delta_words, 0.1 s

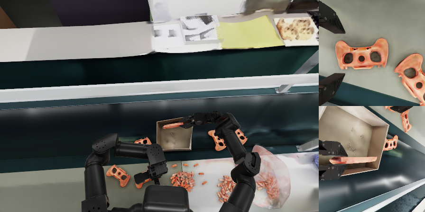R 165 1203 496, -71 70 5, -13 -20 97, 18. L -15 1262 176, -1 100 0, -32 0 95, 98. Camera 1287, 1 89 46, 100 -1 0

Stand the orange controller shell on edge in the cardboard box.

R down 5 away 3 tipaway 0 close 18 L right 1 down 6 near 1 tipaway 0 open 1
